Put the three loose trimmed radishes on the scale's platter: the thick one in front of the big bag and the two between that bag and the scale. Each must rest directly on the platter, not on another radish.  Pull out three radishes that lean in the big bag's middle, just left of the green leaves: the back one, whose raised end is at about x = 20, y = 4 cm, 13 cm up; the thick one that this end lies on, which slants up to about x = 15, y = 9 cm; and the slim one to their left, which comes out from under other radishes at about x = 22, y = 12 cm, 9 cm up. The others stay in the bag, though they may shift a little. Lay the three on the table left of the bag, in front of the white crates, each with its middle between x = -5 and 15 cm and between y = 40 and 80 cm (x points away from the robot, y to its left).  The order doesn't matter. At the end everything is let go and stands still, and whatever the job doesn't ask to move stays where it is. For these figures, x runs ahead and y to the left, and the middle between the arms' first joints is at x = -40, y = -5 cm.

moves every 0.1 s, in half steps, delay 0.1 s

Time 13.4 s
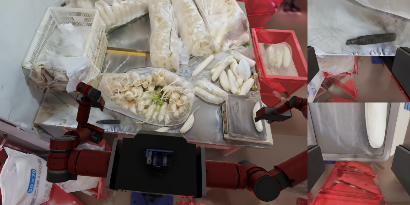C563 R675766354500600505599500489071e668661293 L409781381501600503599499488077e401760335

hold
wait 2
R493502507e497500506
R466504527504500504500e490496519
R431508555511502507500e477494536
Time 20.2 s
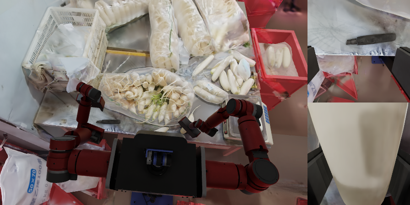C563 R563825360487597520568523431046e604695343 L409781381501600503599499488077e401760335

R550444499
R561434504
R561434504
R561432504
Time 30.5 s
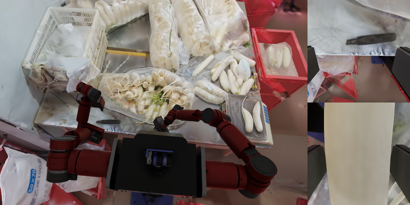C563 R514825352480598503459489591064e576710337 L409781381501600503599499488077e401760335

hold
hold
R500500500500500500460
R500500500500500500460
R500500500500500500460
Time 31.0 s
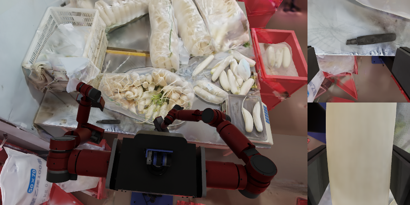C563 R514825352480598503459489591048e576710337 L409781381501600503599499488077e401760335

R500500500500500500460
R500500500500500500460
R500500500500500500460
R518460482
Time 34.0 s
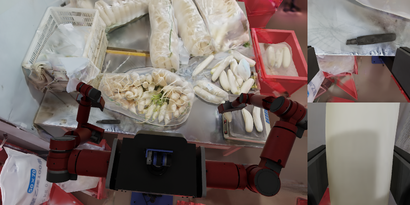C563 R631790381506598517598492515048e636666329 L409781381501600503599499488077e401760335

R565506490502524498490e520508494
R514502497
hold
hold
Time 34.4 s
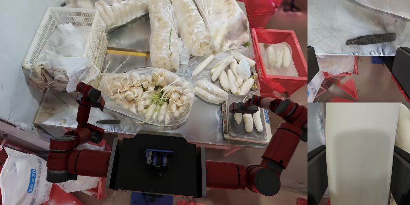C563 R653792379512598516599490488048e642669326 L409781381501600503599499488077e401760335

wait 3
R500504500
R500508500
R500510500
R500510500
R500508500
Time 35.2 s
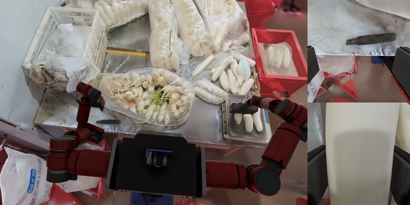C563 R653794379512598516599490488048e642670327 L409781381501600503599499488077e401760335

R498506500
R498506500498498500490
R500506500
R500506502
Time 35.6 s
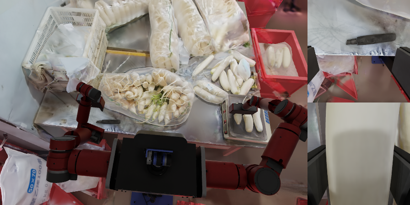C563 R653795379512598515599489488048e642671327 L409781381501600503599499488077e401760335

R498506502
R498504500
R498504500
R498504500
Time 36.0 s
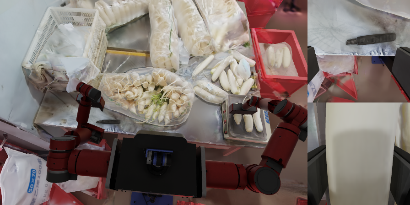C563 R653796379512598515599489489048e642672328 L409781381501600503599499488077e401760335

R500506500
R500506500
R498504500
R498504500
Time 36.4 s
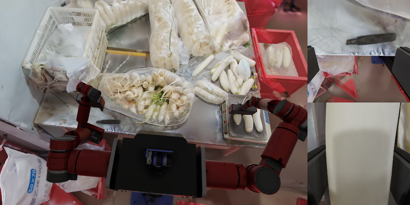C563 R653797379512598515599489489048e642672328 L409781381501600503599499488077e401760335

R498504502
hold
hold
hold
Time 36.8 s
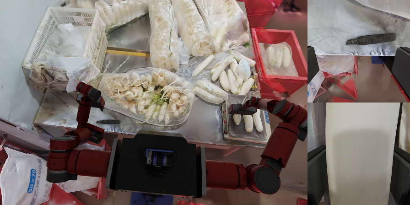C563 R653798379512598515599489489048e642673328 L409781381501600503599499488077e401760335

hold
R500500500500500498514
R500500500500500498510
R500500500500500500506
hold
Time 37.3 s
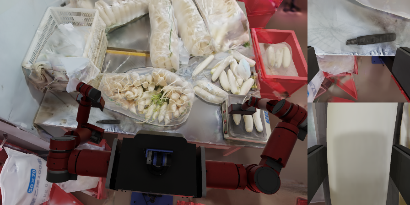C563 R653798379513598515599489489060e642672329 L409781381501600503599499488077e401760335

hold
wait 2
R500460500
R500420500
R502402504
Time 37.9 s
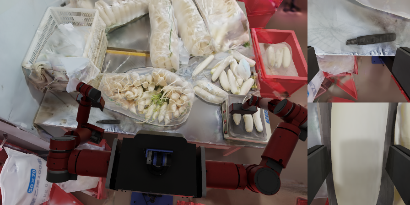C563 R653792379512598515599489489058e641669327 L409781381501600503599499488077e401760335

R502402504
R500444504
R500484504
hold
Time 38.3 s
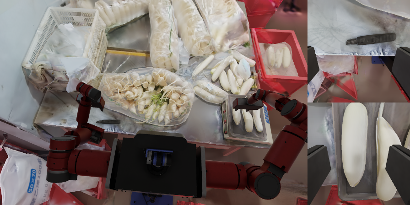C563 R653778379513598515599489489058e640659321 L409781381501600503599499488077e401760336

hold
L528472518510500499466
L558446537520498498466
L570436544524498498482
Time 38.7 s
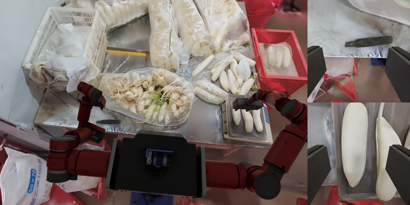C563 R653778379513598515599489489058e640659321 L411779382501600505599500489062e402759336

L570434542524500500500
L570434542524500500500
L570434544524498498500
L568434542524498498500
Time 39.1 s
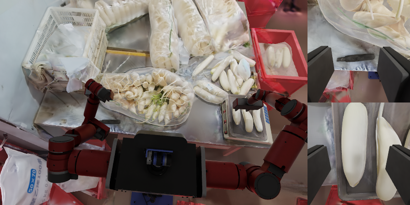C563 R653778379513598515599489489058e640659321 L427764393501597525600501491045e413752343

L568434542524500498500
L570434542524500498500
L568434540524498500500
L568434540524498500500
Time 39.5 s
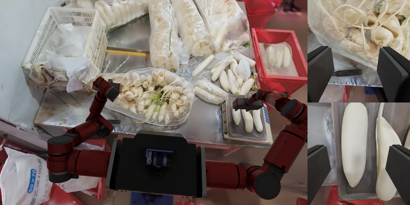C563 R653778379513598515599489489058e640659321 L441750402502591542600501492045e421745348

L568432542524500498500e545462512
L540460522512500499500e531478505
L512490503
hold
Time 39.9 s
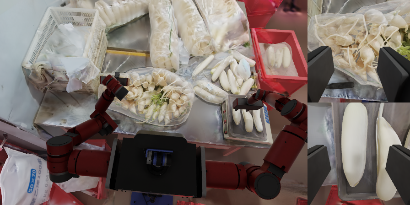C563 R653778379513598515599489489058e640659321 L452740408502585553600502493045e427739350

hold
L504504504e500502498
L519514514502500500500e504506496
L536530525504498498500e507512491
L551548533e511518487
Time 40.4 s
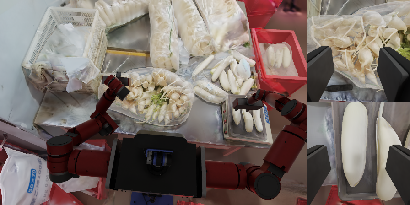C563 R653778379513598515599489489058e640659321 L455742410503584554600501493045e428740349

L562564538504500500500e512520483
L572576540506500499500e514524481
L578588535506502497500e516524478
L581596531506504497500e518524476
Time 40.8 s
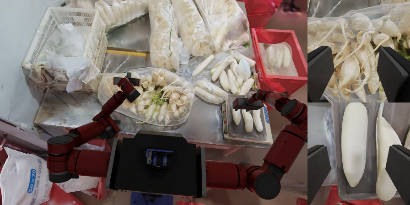C563 R653778379513598515599489489058e640659321 L469755419504581558600500494045e431744346

L582602523504506498500e518522476
L581602511504508498500e518522476
L574598501504510498500e516520476
L566590494504510498500e514518479
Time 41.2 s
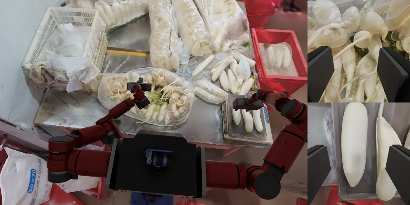C563 R653778379513598515599489489058e640659321 L487776424509579561599497488045e434749341

L553578491502508498500e512514481
L539560488500508498500e509510487
L523534492e505506491
L508514495e504502496
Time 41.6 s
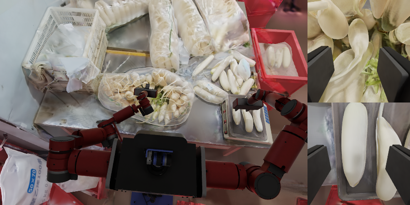C563 R653778379513598515599489489058e640659321 L497790423514577562598496482045e436751338

L502502498
hold
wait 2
L505508508
L507516513
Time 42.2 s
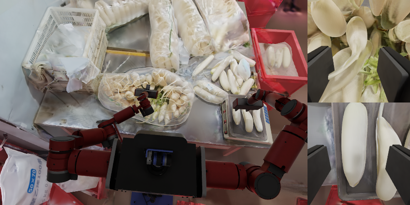C563 R653778379513598515599489489058e640659321 L498791422515577562598496482045e436752337

L507516515
L507516513
L505510510
L501508508
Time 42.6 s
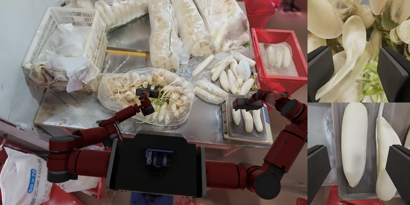C563 R653778379513598515599489489058e640659321 L500795425515578561598496482045e438749338

L501510510
L503512510
L503510510
L501508508
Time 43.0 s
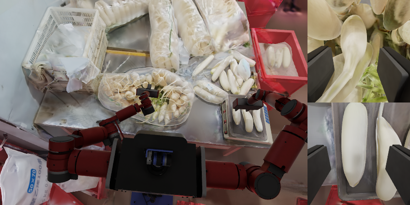C563 R653778379513598515599489489058e640659321 L500797427515578561598496482045e439748339

L501506508
L501506508e495492511
L503506506e495492511
L499506506
